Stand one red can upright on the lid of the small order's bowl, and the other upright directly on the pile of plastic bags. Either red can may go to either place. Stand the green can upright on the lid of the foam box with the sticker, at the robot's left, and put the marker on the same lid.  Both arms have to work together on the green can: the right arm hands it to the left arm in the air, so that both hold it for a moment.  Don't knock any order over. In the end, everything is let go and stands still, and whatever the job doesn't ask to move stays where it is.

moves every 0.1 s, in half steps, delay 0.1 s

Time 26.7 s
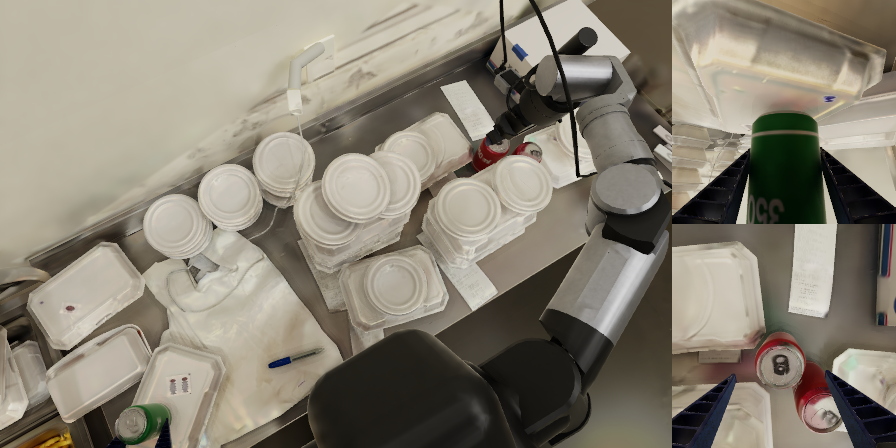C571 R598734382487596524587500549090e603653305 L412741228496568573400500495066e467707140

hold
hold
hold
hold
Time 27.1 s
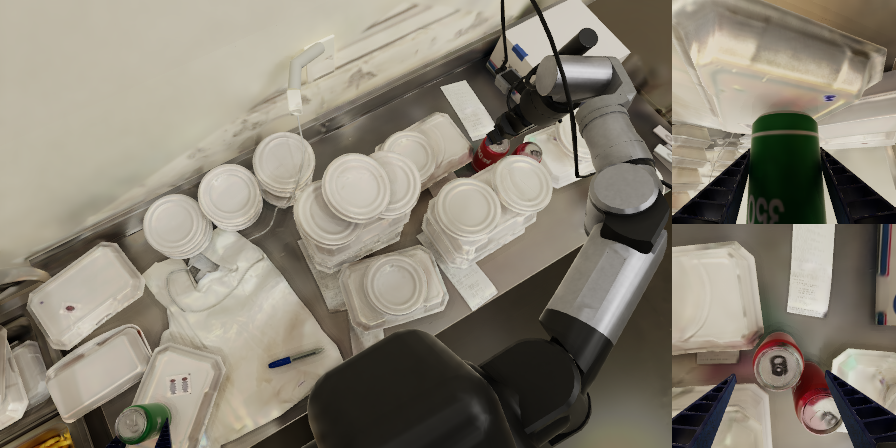C571 R599734383487596524587500548090e603654305 L412741228496568573400500495066e467707140

R496526500500494500500 L500500500500498500539
R493552501500490500500 L500500500500498500539
R497556501 L501500498500500500528
R502544501 L499502497500500500508
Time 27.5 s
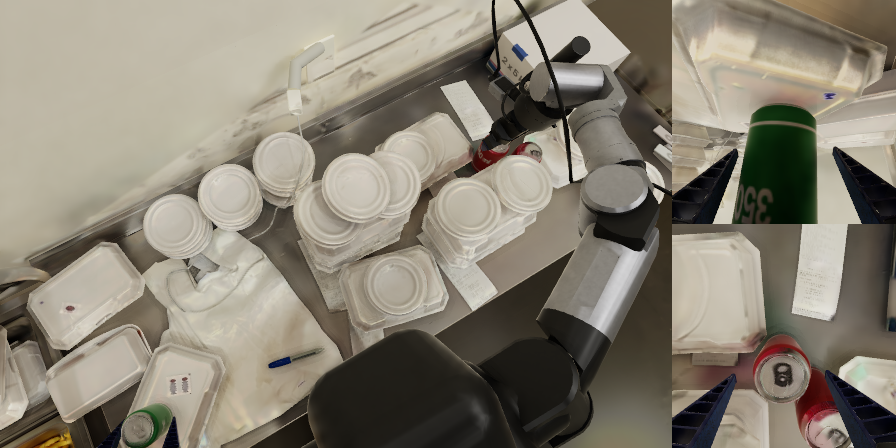C571 R597740383486596523585500552090e601657306 L412740229496568573400500494098e467707140

R504534502
R502530501
R502516501500500500464 L500490500498502499500
R502504501502500501464 L501478503
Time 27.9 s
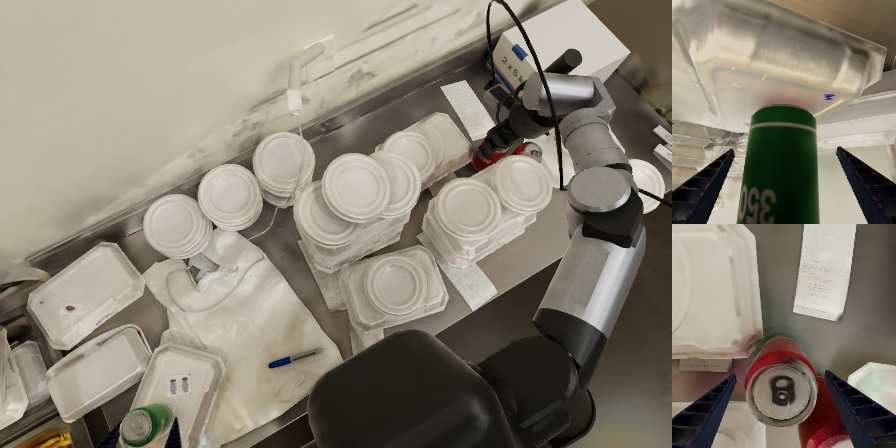C571 R597747383486596523585500553084e600661307 L412740228496568573400501494102e467707140

R502500501502500501476 L499464511497504501500
R502500501500500500489 L501460516496506503500
R502500501501500498489 L501458523496508503500
R502500501501500498489 L503460524496510500500
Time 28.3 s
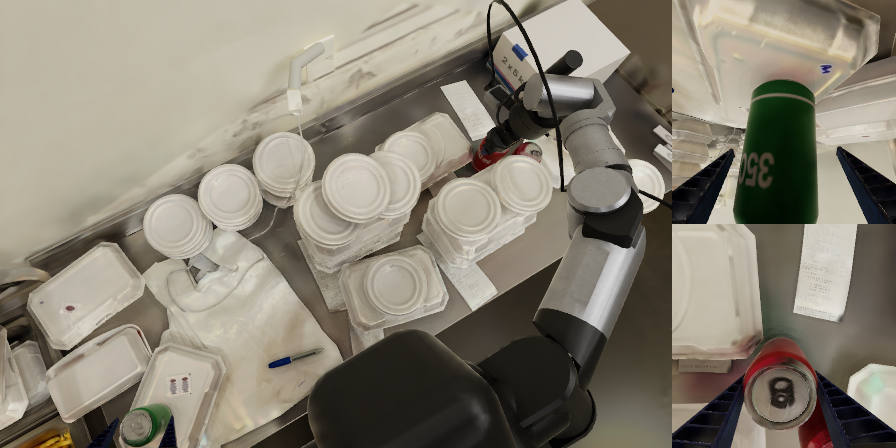C571 R597747383485596523585500553066e600661307 L412734230498570571400501497102e461705139

L502460526495510502500
L501460528496510503500
R501474498 L502462530496510503500
R500448500 L502464530496510503500
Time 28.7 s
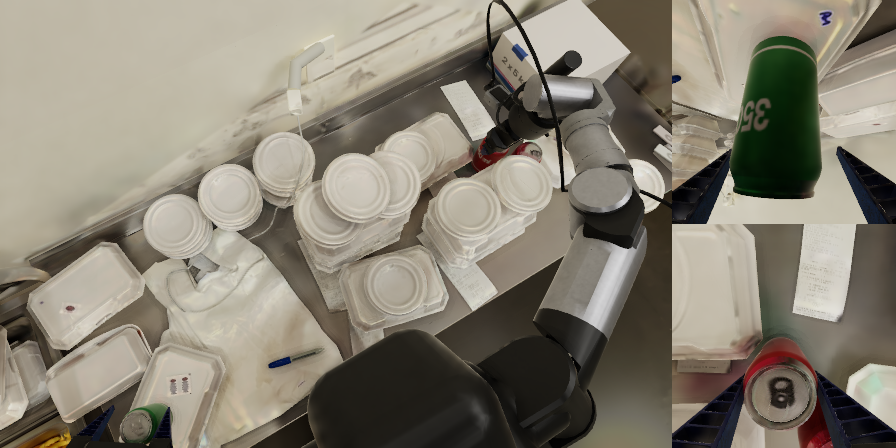C571 R598747382486596523585500553066e600660306 L412726235503573569400501503102e450701140

R500426504 L504468527497510501500
R498430504 L504476522497508501500
R498440504 L502484517497506501500
R498466504 L502490510
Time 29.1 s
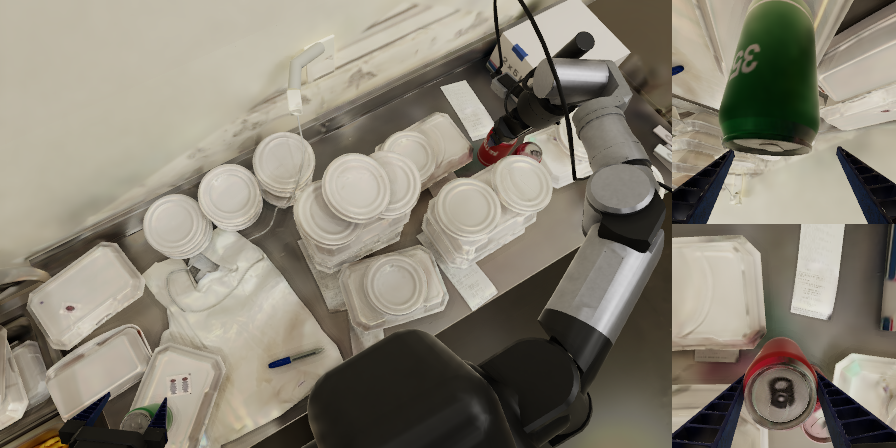C571 R598735382486596523585500553066e602654305 L412721240506574567400500509102e441698142

R498470504 L501494507
R499468502 L501494507
R500466504 L503494508498502499500
R501474503 L501494507
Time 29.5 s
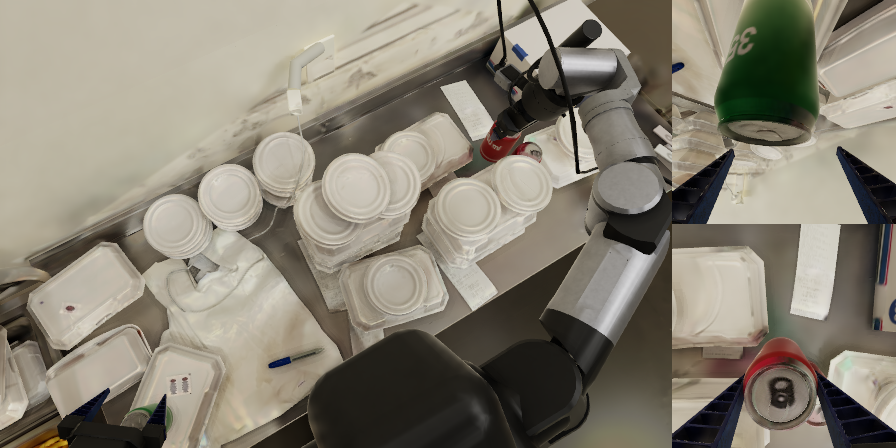C571 R597729382486596523585500553066e602651305 L413719241506575566400500510102e438697143

R501476503 L502496505500504500500
R500478504 L502496505
R498480504 L502496505
R498480504 L502496505
